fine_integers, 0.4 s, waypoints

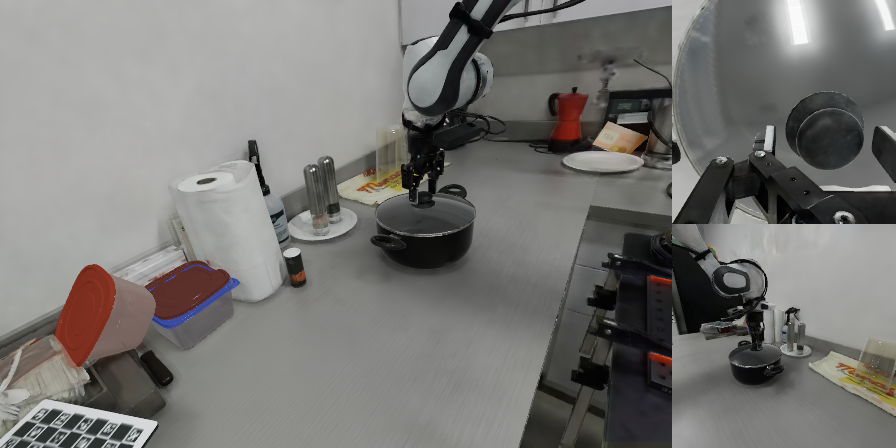R 590 -99 147, 0 1 -100, 19 98 1, 72. Camera 255 597 481, 60 -66 -45, -77 -62 -13
58951,-9855,14700,2996,31230,113,7163

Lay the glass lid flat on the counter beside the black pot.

58985,-9818,14790,2935,31221,108,6553
